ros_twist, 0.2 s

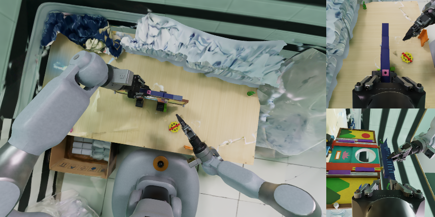R 493 -45 219, 71 68 18, -16 -10 98, 25. L 576 99 272, -2 -50 -87, -100 4 0, 20. Camera 473 15 987, 6 2 -100, 15 -99 -1

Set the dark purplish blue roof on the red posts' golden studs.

right_twist: {linear: {x: 0.000, y: 0.000, z: 0.000}, angular: {x: 0.00, y: 0.00, z: 0.00}}
right_gripper: {position: 0.026}
left_twist: {linear: {x: 0.000, y: -0.003, z: -0.003}, angular: {x: 0.00, y: 0.02, z: -0.01}}
left_gripper: {position: 0.000}
